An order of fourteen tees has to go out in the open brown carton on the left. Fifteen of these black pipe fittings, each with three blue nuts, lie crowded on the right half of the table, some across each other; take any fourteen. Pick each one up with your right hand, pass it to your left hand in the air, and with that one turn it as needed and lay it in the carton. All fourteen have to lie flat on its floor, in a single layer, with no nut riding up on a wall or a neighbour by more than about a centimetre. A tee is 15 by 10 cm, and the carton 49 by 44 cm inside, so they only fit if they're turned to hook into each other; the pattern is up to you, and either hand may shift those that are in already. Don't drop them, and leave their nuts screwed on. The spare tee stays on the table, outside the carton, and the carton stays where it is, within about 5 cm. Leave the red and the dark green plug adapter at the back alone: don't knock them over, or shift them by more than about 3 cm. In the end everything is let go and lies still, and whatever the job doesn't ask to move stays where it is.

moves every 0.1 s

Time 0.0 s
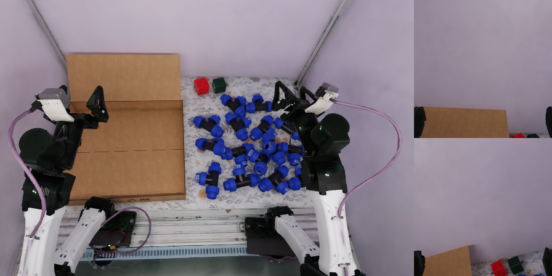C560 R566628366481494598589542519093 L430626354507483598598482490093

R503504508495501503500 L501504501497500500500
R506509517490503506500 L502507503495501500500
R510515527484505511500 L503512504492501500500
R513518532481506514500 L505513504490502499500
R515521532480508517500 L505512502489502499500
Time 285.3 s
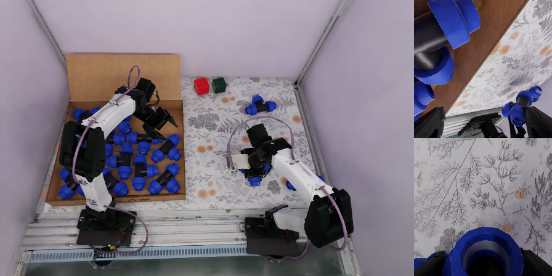C560 R551726347480597516488481597056 L480715376562578495566451557063

R456471528503514530490 L514476496526521481500
R456468527503514530490 L514474496527520480500
R456466527502513531490 L514474496528520480500
R456463527502512531490 L513475495529520480500
R456461526501511532490 L512474495529519480500
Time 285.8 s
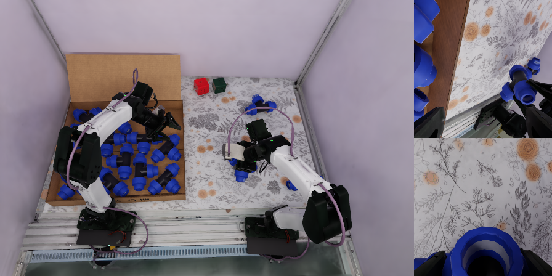C560 R541722352460590519509483598056 L484711373574568496565431531063

R456459525500510532490 L511474495530519480500
R456456524500509533490 L511473494530518480500
R457453523499508533490 L510473493531518480500
R458451523498507534490 L510473492531518480500
R459448521497505534490 L509474491532518480500
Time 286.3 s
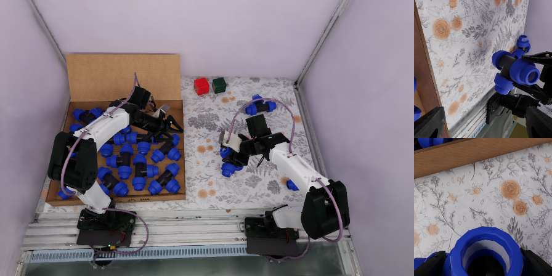C560 R531716357441578520525494597056 L487708369583555496555417501063

R459447520497504534490 L508474490532518480500
R460444517497502534490 L507475489533517480500
R461442515496501534490 L506474488533517480500
R463440513495499534490 L505474487534516479500
R464438511495497534490 L505474486534516479500
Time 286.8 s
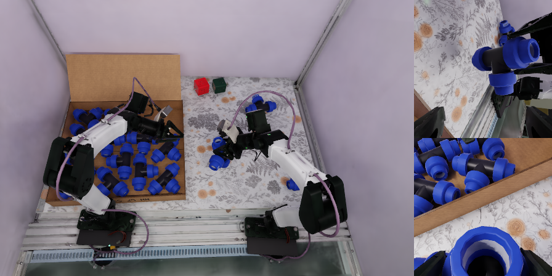C560 R522708361424562518532513594056 L489705365590542494539413470063

R467437508494495534490 L504475485534515479500
R468436505494494534490 L504475484534515479500
R471435502493491533490 L504476483534515480500
R473434500493490532490 L503476481534515480500
R479442499496490526490 L502478485528512483500
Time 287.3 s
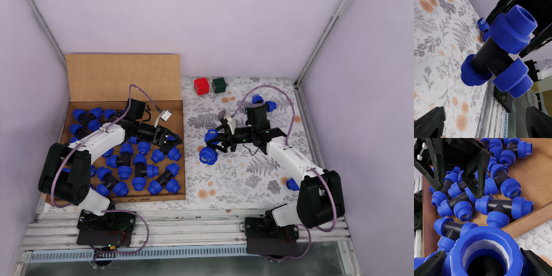C560 R514698363410542511527535590056 L490702360595529491519420443063

R482444496497489523490 L502480484527512484500
R484446494498488522490 L503481484526511485500
R485448494498488521490 L502483482525511485500
R488454494500489518490 L501484485521509487500
R489457494500489515490 L502484486519508488500
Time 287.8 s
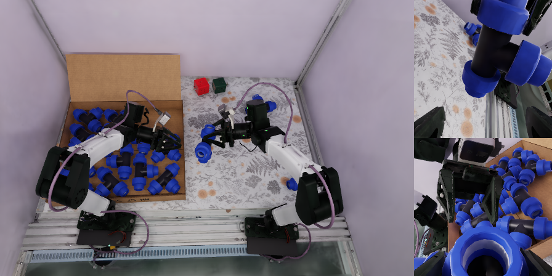C560 R511691362404528504517547587056 L490700357597522488507430429063

R490459493501489514490 L504485486518507489500
R490460493501488513490 L504487484517507490500
R491460492501488513490 L505487483517508490500
R491460492501488513490 L505486485517508490500
R491461491502489513490 L504488485516507490500
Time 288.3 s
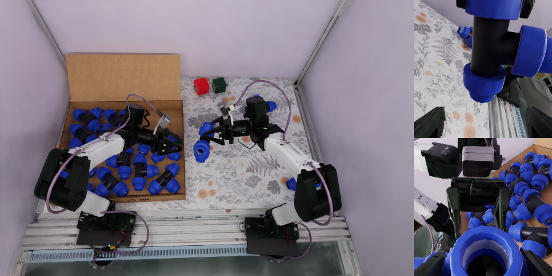C560 R509687362402522498510553584056 L492700354597518486500437422063

R493464492503490512490 L502488487514506491500
R494467492505491510490 L501488489512505492500
R495472491505491508490 L500487491510505493500
R495475491505492507490 L500488491508504494500
R495475492505492507490 L500489490507504495500
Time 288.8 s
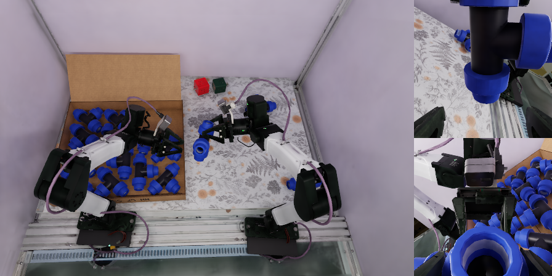C560 R509684362402518497507554584056 L492699353598515485497442419063

R495475492505492507490 L500490491507504495500
R496477493505493506490 L500491491506503496500
R496482493505494505490 L500494495505502497500
R497490494503496503490 L500498497503501498500
R498497495 L500500500
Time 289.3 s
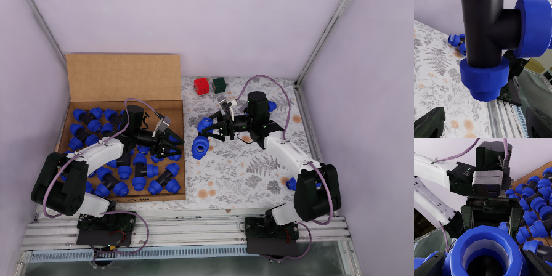C560 R508679361401513491499551586056 L492697351598512483492447415063

R500500498
hold
L500502501
R501502501 L500502501
R501502501
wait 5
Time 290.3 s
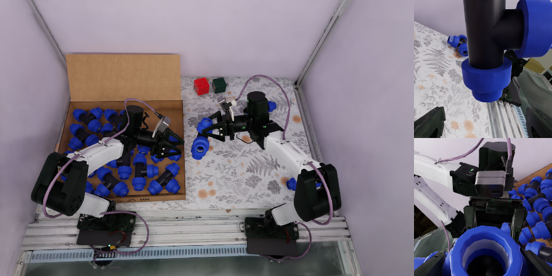C560 R507678360401512490497550586056 L492696351598512482491448415063

L504500500498501501530
L509499499497502500530
L512499498497502500521
L514499499
L514499501
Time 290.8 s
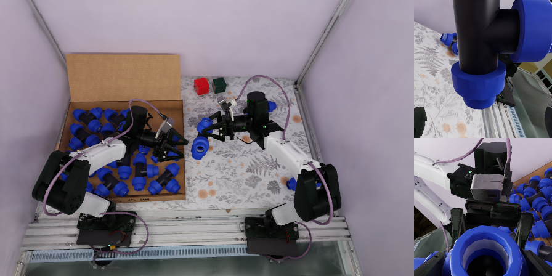C560 R507678361401512491498551586056 L495696349597511479488445417092

L514501502
L516503503
L517504504
L519504504
L519503504501497500500
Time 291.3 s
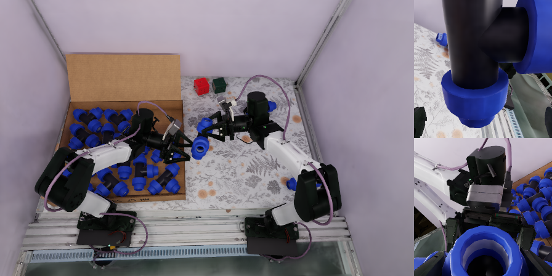C560 R507678361401512491498551586056 L501697347597511477487444418092

L516502505501497500500
L514501505502497500500
L512501506502496500500
L512501505502496500500
L512500506502496500500
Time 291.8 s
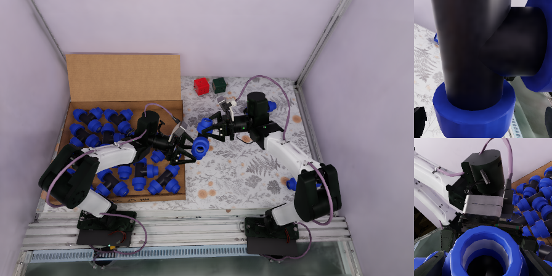C560 R507679360401512491498551586056 L506698346597511477487443419092

L512501506502497500500
L511501506502497500500
L509500507503497499500
L506497508503497499500
L504496508504497498500
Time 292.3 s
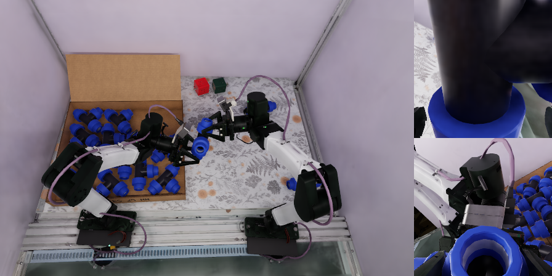C560 R507679360401512491498551586056 L508699345596512477487443419092

L503496508503497499500
L503496508503497499500
L503497507503497499500
L503497507503497499500
L503497505503498499500
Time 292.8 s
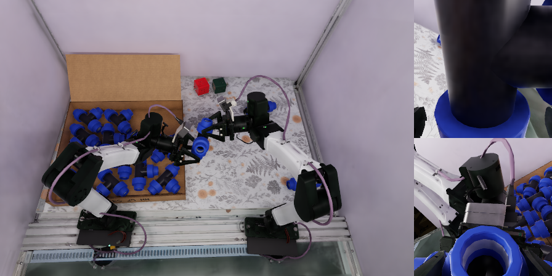C560 R507679360401512491498551586056 L508699346597512479489444418092

L502497503
L501497502
L501497501
L501497500
hold
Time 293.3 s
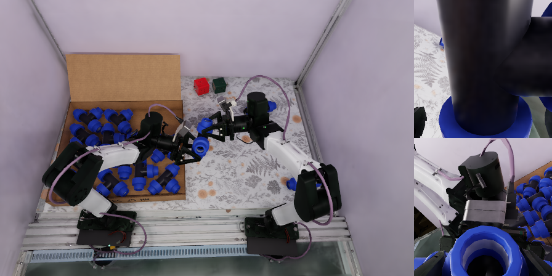C560 R507679360401512491498551586056 L509698348597512480490445417092

hold
hold
hold
L500500500500500500460
L500500500500500500460
L500500500500500500460
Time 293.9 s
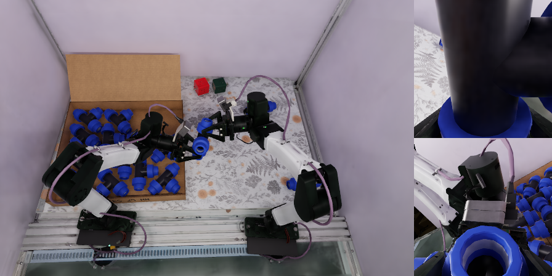C560 R507679360401512491498551586056 L509698347597512480490445417055

L500500500500500500485
L500500500500500500486
L500500500500500500486
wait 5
R500500500500500500539
R500500499500500500539
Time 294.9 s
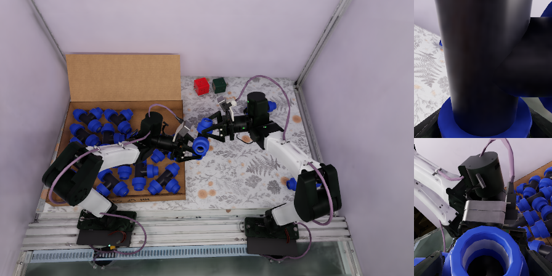C560 R507678360401512491498551586076 L509698348597512480490445417055

R500500500500500500531
hold
hold
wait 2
R515499501 L486501498
R529497503 L473502497
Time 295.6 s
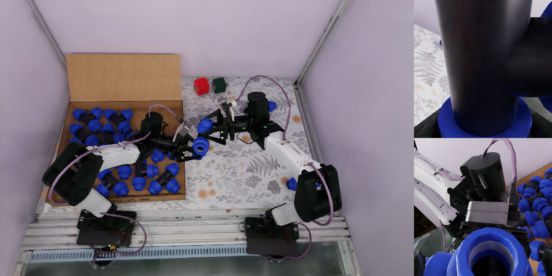C560 R509679361401512491498550586092 L508698348597512480490445417055

R536499515503503496500 L470504510499496503490
R535497525508505493500 L471504522498493506490
R524500522508504492500 L480502523499493506490
R517515524507503489500 L489502530498492508490
R515526526506505485500 L493504536498490511490
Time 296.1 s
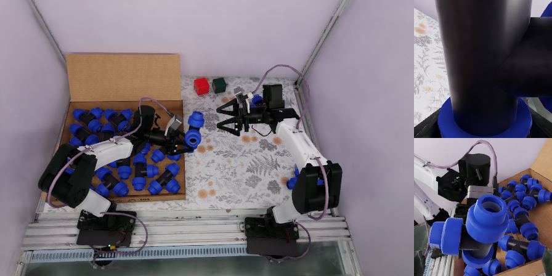C560 R520675369401517500507540591092 L501700355598517488500443418055

R512524526506505485500 L495507535498490511490
R514525530508505482500 L494513540497488514490
R516526532509505480500 L492517541496487516490
R513523528507504483500 L492515534496489514490
R516528529507503480500 L490515536496488516490
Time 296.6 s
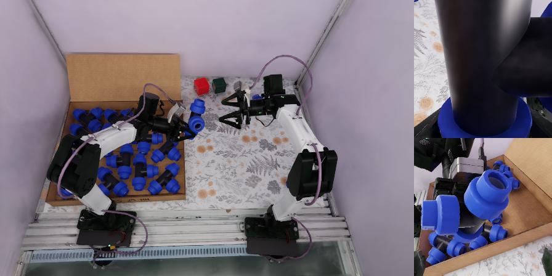C560 R524681380406533508517525595093 L501701370595532500519443420055

R518531529508503478500 L487517536496488518490
R522532535510502475500 L485518541496488521490
R525536536511501473500 L481520543496487523490
R528538535510500471500 L477523538496488524490
R529539533509498470500 L474524532495489525490
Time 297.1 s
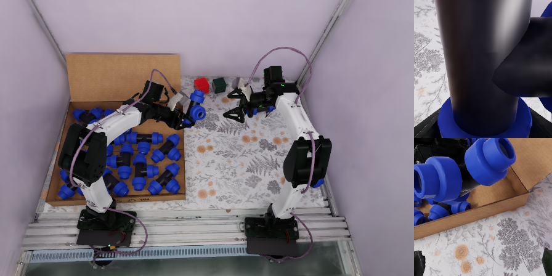C560 R531690394419555517523503597093 L498707386583555513545449427055

R531539530508497470500 L471524527495491526490
R533538529507496470500 L469523525494492526490
R535539526506495469500 L466521521494493526490
R536538525506495469500 L464521518494494527490
R537538523505494469500 L462520513493495527490
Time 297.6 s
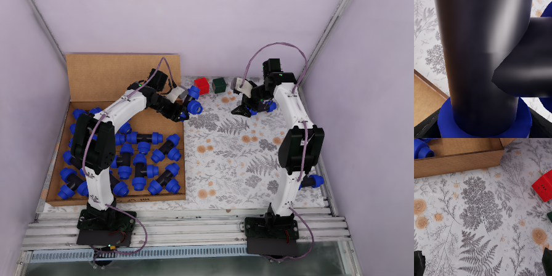C560 R541700406439576523516483597093 L490713397561577516565462433055

R538537522504493469500 L460519510493497527490
R540536522503493468500 L458517506492498528490
R541536521502492468500 L456516504492499528490
R543536518500492468500 L454515500491499528490
R544534517499491468500 L453513497491500528490
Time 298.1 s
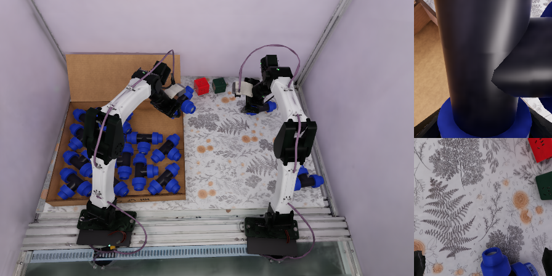C560 R552710416464589526499472596093 L480718402535593513574481436055

R543533514498491469500 L453512494491501527490
R540531511497492471500 L455510493491501525490
R534527506496493476500 L460508492491501521490
R529524504496494480500 L465508491492501518490
R525521503496495483500 L470508491493501514490
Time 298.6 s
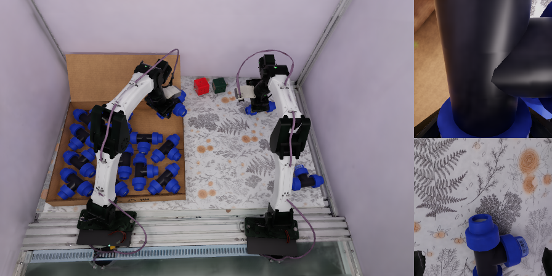C560 R562718422485596526483472594093 L469721403512599507576495435055

R521520502496497486500 L474508491493501512490
R518518502496498488500 L478506493494501510490
R516517501496498489500 L480505495495500508490
R515515501496498490500 L481505494495500508490
R514515501497499491500 L481504494495500507490
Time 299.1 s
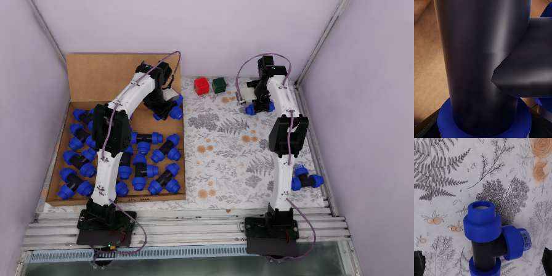C560 R566721423494597525476474594093 L466723402503600504574500433055

R514515501496499491500 L481504494495499507490
R513515500496499492500 L483504494495499506490
R511514500496500493500 L485502494496499505490
R509512498496500495500 L487501494496499504490
R508509498497501496500 L488500494496499503490
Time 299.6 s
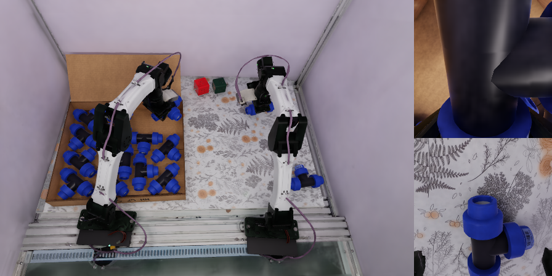C560 R568723424498597524474476593093 L464724402500600503574502433055

R507508498497501496500 L489500494496499503490
R507508498497501496500 L489500494496499503490
R506508498497501497500 L490500495497499502490
R504506497497500498500 L492501496498499502490
R503503496 L496501497
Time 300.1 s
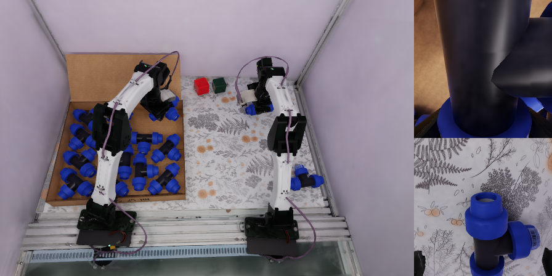C560 R569725424500597523474478594093 L461724401498600501575502433055

R501500497 L499501498
R500498499 L501501498
R499498500 L501501498
R499498500 L501501498
L501501498
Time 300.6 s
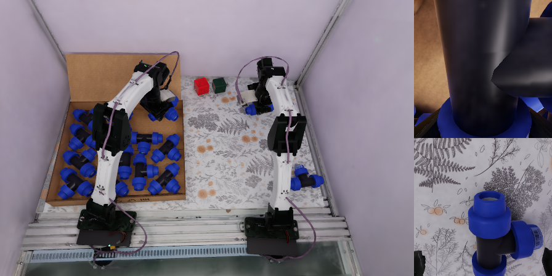C560 R570725424501598521473479594093 L461724401497600500575502434055

L501500498
hold
L501499499
L501498500
L501498500
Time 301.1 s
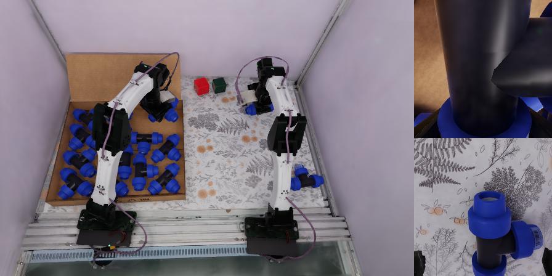C560 R570725424501598521473479594093 L461725401497600499575502433055

L501497501
L501497501
R500506504500499500494 L504504502501498498490
R501512508500499499494 L506510504502496498490
R501521510500499499495 L506518503501496498490
R501528512 L505522503502497498490
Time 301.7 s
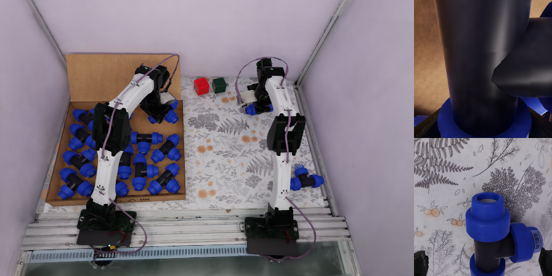C560 R570728425501598521473480594087 L460728400497600498576501435055

R501532511 L505524504502498497490
R501533510 L506525505503498497490
R501534508 L506522507503499497490
R501531508 L507519508504499497490
R501528507 L507516508503499497490
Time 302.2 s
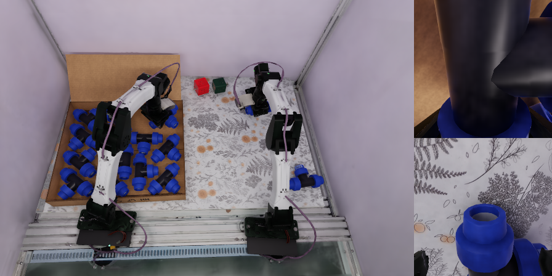C560 R570736428501598522472479594087 L460737400497600498576501435055

R501521506 L506512506503499497490
R502519504 L506511505502499498490
R502518503 L505513503
R502519503 L505513503
R501521502 L504514502
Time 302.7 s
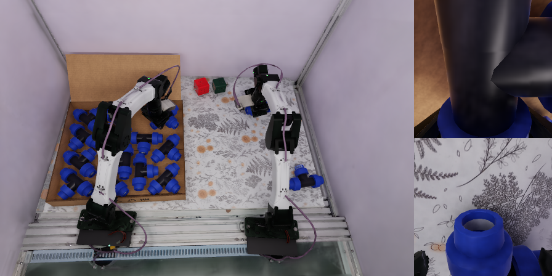C560 R570739429501597523472478594087 L461740401497600500576502435055

R501522502 L504515502
R501521501 L504514502
R501517500 L504512502
R501514499 L504511502
R501512499 L504510501
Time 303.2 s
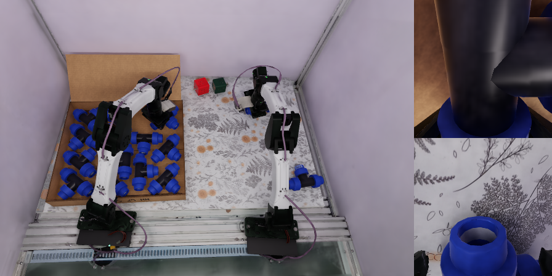C560 R570742430501597523472478594087 L461741401498600501576503435055

R501511499 L504510500
R501511499 L504510500
R501511499 L503510500
R501508499 L503509499
R501504499 L503508498
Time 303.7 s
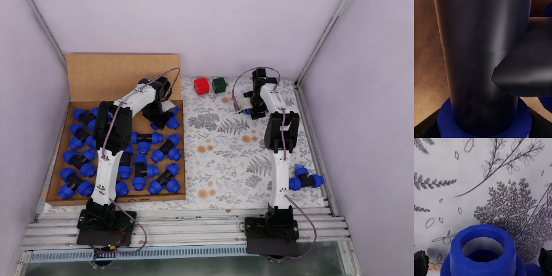C560 R570745430501598521472480594087 L461742401498600502577503436055

L503505498
R500498501 L502501500
R500497501 L502500500
R499497500 L500500500
R500497501
R500497501
R499497501
R499497501
R500497501
R500497501
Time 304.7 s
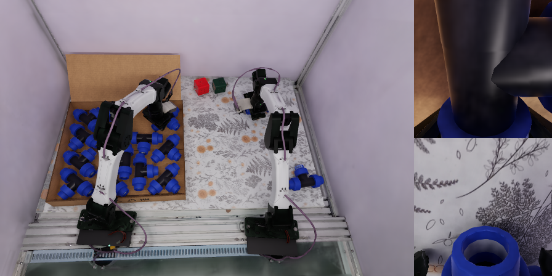C560 R570746429501598521472480594087 L462744401499600501577501436055

R500497501501500500460 L499499500500500500514
R500497501501500500460 L500499500500500500508
R500497500501500500467 L500499500500500500507
R499497500501500500485
R500498500501500500486
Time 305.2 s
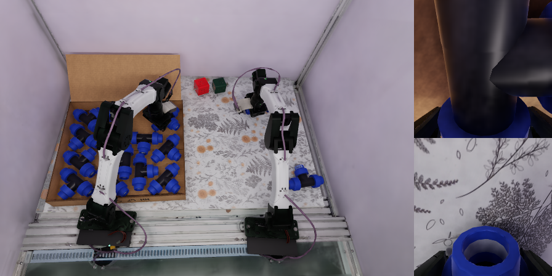C560 R570746429501598521472480594056 L462744401499600501577501436063

R500498500501500500486
R500498500
R500487500 L499487500
R500477500 L499475499
R493463503503504505490 L500458500500500499500
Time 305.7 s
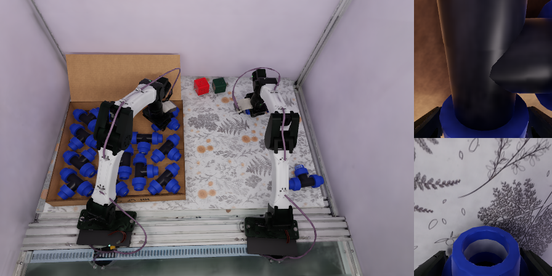C560 R570746429501598521472480594056 L462743401499600500577501436063

R485449507506507509490 L502443500501499498500
R476448510509512515490 L508443501504497492500
R469451510510515520490 L513448498505495487500
R464453509511517524490 L518456497506494483500
R459451510512517526490 L522459501508493479500
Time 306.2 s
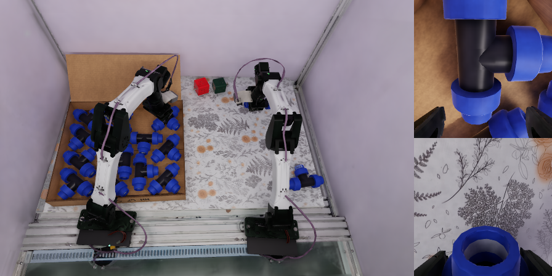C560 R566736431492596526487474596056 L465729403507600504578497438063

R454451512513517527490 L524464503509493478500
R451450514513516529490 L525469505509493476500
R449450514513515530490 L526470509510494475500
R450450512512514531490 L526469511511494474500
R451448510511513532490 L525466512512495474500
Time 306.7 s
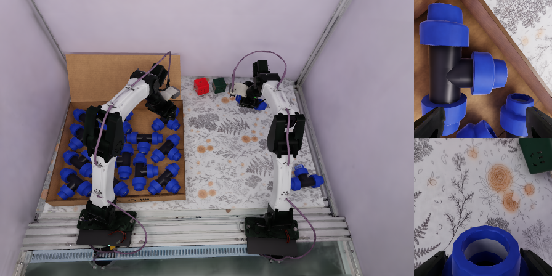C560 R553727431472589536517467593056 L475722402531594511580480443063

R450445509510512533490 L524464513513495473500
R450442506509511534490 L524462512514497473500
R449440504509510535490 L524461511514497472500
R449439499507508536490 L523460509514499472500
R449438496506506536490 L523459508514500472500
